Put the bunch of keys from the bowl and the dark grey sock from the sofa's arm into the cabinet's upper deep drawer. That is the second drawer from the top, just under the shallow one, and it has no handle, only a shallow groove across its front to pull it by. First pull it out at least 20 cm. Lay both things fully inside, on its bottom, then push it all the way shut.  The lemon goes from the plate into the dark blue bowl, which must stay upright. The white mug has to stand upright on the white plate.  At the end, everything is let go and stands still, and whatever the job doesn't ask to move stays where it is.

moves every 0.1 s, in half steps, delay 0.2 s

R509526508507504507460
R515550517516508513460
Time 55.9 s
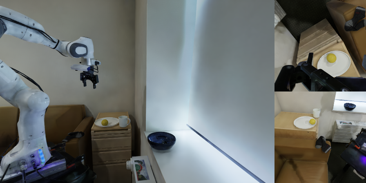C508 R414529503495598521409487540088e348458391

R522574524523512520460
R527588529527512523461
R527592531526512525470
R529592533527510523481
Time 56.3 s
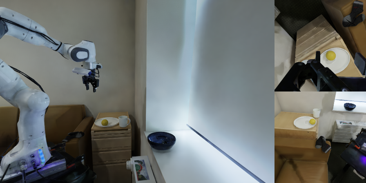C508 R416537505490595530413477544056e351457391

R528590535527510523490
R530590536527512523500
R531590534527512523500
R533592534527512521500
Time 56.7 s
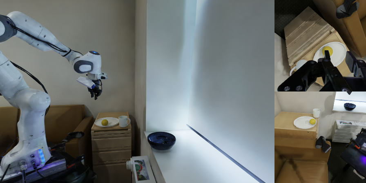C508 R420550510480588544421459545036e359455396

R535592532527512521500
R537594533525512520500
R539594531523512518500
R545594534523512518500
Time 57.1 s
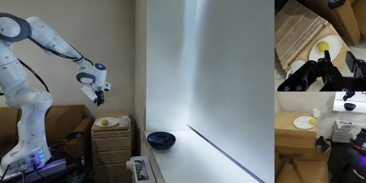C508 R423563514473576559431442543036e369452404

R550594537524512516500
R552594537524512516500
R554596538522510516500
R556600538522510516500
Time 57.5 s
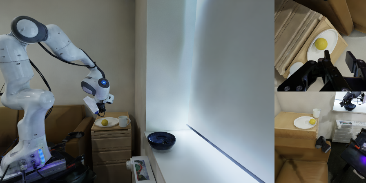C508 R426575517469563572443428539036e378452421

R556604540522510516500
R555610536522510516500
R555614534522510516500
R551614533523510518500
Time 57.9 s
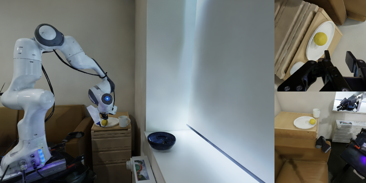C508 R431587522469549581454417533036e385458447

R547612532525510520500
R545610534527510521500
R545606534527510521500
R545604534529510521500
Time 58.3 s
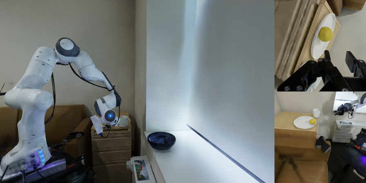C508 R436601526470536588466410525036e396473467

R545600534531512522500
R545598536531512522500
R543598534533512522500
R543596534533512522500
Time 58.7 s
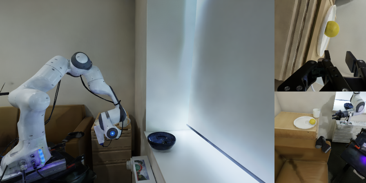C508 R440615530473522594478404516036e409492476

R543594536533514520500
R542592540533514522500
R539586547531512520500
R536582553529512519500
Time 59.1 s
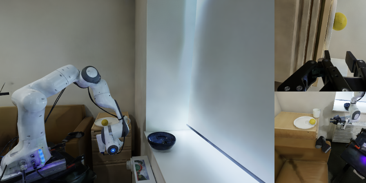C508 R445629534478507597489401504036e420512477

R532576562527510519500
R527570569523508518500
R523546555518504513500
R519538554514504511500
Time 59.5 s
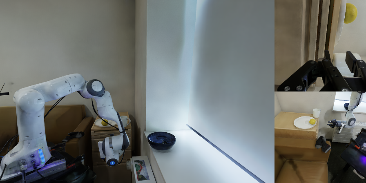C508 R447642542484495599497400494036e425529475

R520530550513504508500
R520528550511504508500
R518524540509504506500
R516522535505504505500
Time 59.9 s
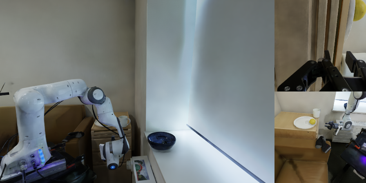C508 R447647549485489598500401489036e425538475

R517518531503504505500
R517514529503504505500
R516512527503502505500
R514512527
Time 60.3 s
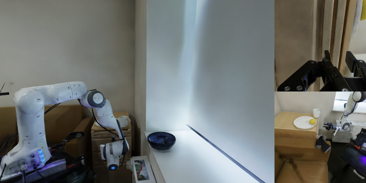C508 R447650553485488598500401488036e424543475

R514512525
R512512524
R512512522
R511508518e506518489
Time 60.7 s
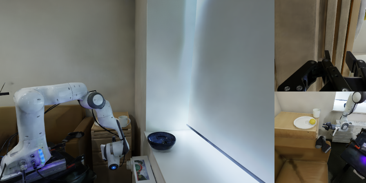C508 R447651556485487598501401487036e424545475

R512506514e506514489
R512504510
R513502506
R511502504
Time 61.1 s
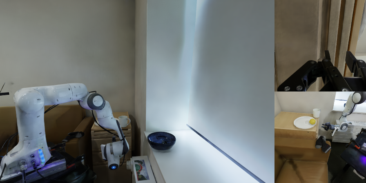C508 R447652558485488598501401488036e424546475

R511500504
R510500502
R506500501
hold
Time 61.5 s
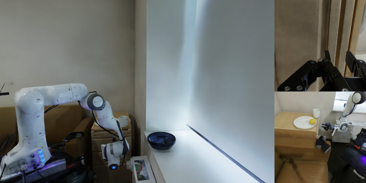C508 R449652558487487598502401487036e424547474

hold
R494500501
R496500501
hold
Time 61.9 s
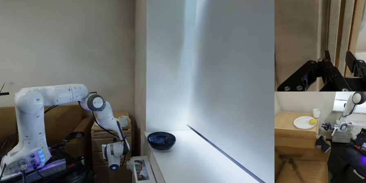C508 R449652558487486598502401486036e425547474

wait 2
R497498518
R494496535
R493496543
R492496545
R494498537
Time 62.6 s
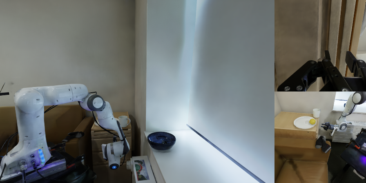C508 R448651561486486598502401486036e424547474

R495500532
R498502526
R498504524
R500504524
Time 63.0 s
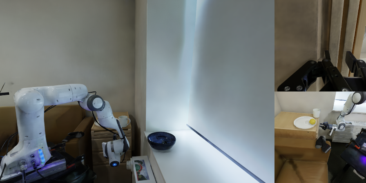C508 R447651566485486598502401486036e423547475

R500506524
R500506524
R498506522
R499506518500506500495
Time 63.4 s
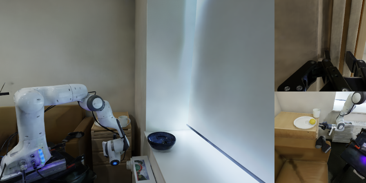C508 R447651569484486598502401487036e423548476

R500506514500506500495
R500504514500504500491
R499502516500504500495
R499502516500504500492
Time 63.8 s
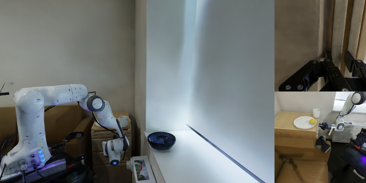C508 R447651569485486598502401487030e422548476

R497502516
R495502515500502500495
R499504508
R498504510
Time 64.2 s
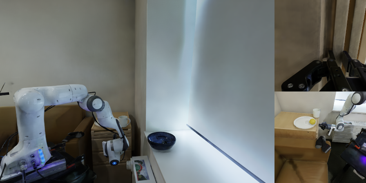C508 R447651570486486598502401487022e422548476

R498504512
R498504514
R497504516
R497504516500502500479
R497504518500502500479
R497504518500502500479
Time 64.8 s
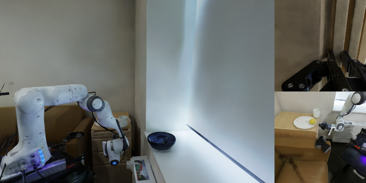C508 R447651570486486598502401487022e422548476

R497504518
R497504518
R497504518
R497504518
R497504518
R497504518
R497504518
R499504496
R502504476
R505504448
R510502419
R513502391
R516502371
R517502365
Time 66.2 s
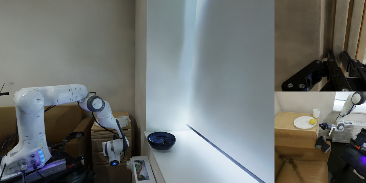C508 R448651565486485598503401486022e423548475

R517502365
R516502369e540474456
R516500373496504499490e538476454
R516500373494504499490
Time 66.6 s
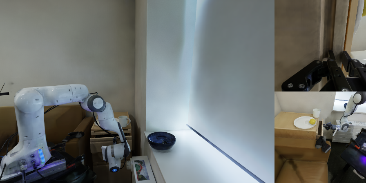C508 R450651550485484598503401484022e427548470

R516500373494504499490
R516500373494504499490
R515500377494504499490
R510500404496504499490
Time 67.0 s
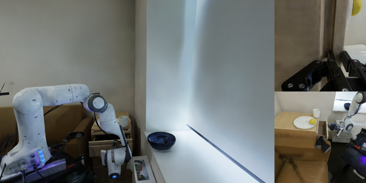C508 R452651535485484598503401484022e432547464

R509500412e524486464
R508500420e523486463
R507498422
R506498432
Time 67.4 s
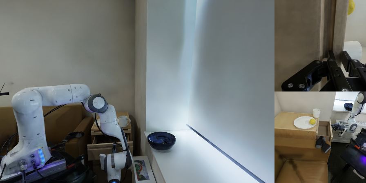C508 R453651524485484598503401485022e434546460

R507498438
R506498444
R505498448
R505498448
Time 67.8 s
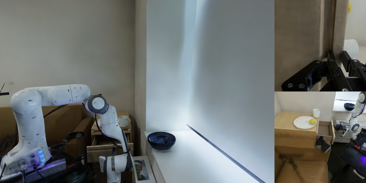C508 R454651518486484598503401485022e436546457

R504498450e515488472
R504498450e515488470
R504498450
R503498456
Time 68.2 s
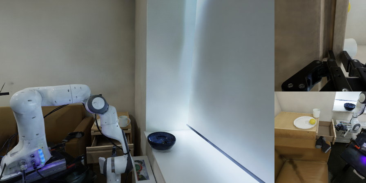C508 R455651515486485598503401485022e437546455

R502498466
R501498472
R500498476
R500498478
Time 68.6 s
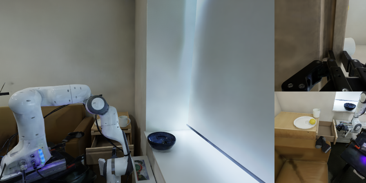C508 R455651512486485598503401485022e438546453

R500498478
R500498478
R499498480
R499498480
R499498482
R499498482496502499515
R499498480496502499515
R499498482496502499515
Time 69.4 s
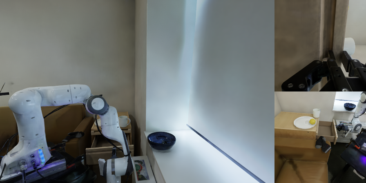C508 R455651512486485598503401485022e438546452

R499494484498502500508
R500488486487502496500
R500486488475500494500
R502478486459498489500
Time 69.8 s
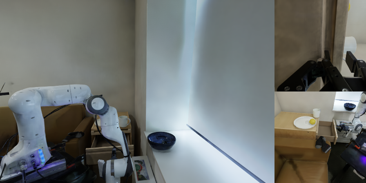C508 R455653509487487598504401488036e438544453

R503470484451496488500e484358548
R513448482451488477500e475346551
R522430475456482470500
R532416469462478463500
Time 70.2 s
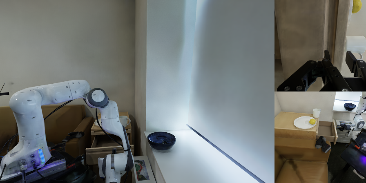C508 R458653504486508599499400508036e438532456

R538414466464476459500
R539414464467476458500
R538418466469474458500
R536420468469474458500
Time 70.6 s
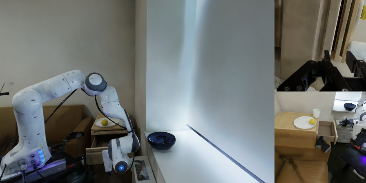C508 R465642497479530593479406526036e433514460

R538420468469474458500
R540420470469474458500
R540420470471474458500
R542420471471472458500
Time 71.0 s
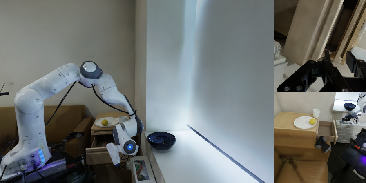C508 R473631490475550583457418537036e426500463

R542420471471472458500
R544420471471472458500e435418499
R543420473471472458500e434422495
R545418475473472459500
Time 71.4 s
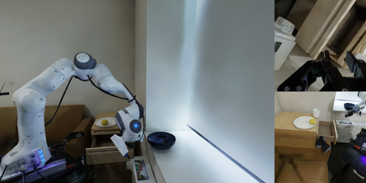C508 R481621482477568569437435543036e418489465

R545416475473472459500
R545416475473472459500
R545418475473470459500
R548422478473470459500
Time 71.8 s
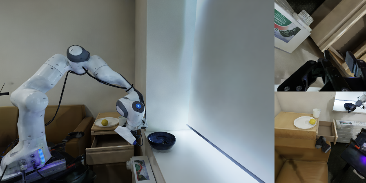C508 R489610475484583554420457542036e410480464

R552426479473470459500
R560434482473470459500
R565442487472470461500
R575452490472470461521
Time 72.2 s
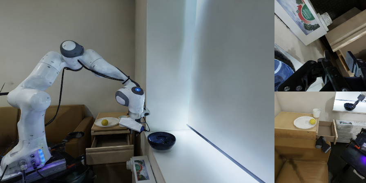C508 R498600468496592538409481536036e403474464

R584458496472470461521e485502514
R595466502472470463519e499514518
R603472505472472463509
R607482512474472465500
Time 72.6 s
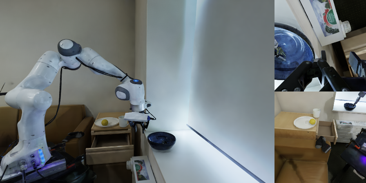C508 R509594463510597524403504525057e400473466

R609494515473474467500
R584504516480480476500
R580510518481482479500
R576510517483484481500
